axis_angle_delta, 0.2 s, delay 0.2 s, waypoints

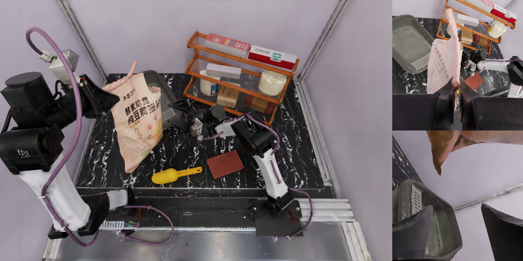R 352 133 194, -23 95 19, 29 -12 95, 75. L 193 241 501, 86 -39 -32, -27 -89 36, 5. Camera -174 4 948, 51 2 -86, 1 -100 -2

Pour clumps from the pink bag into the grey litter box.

right position: -0.4 1.1 -1.1; rotation: 0.11 0.47 -0.88 2.9; gripper: 7.5
left position: 1.4 0.3 2.4; rotation: 0.22 -0.98 0.00 6.8; gripper: 0.0
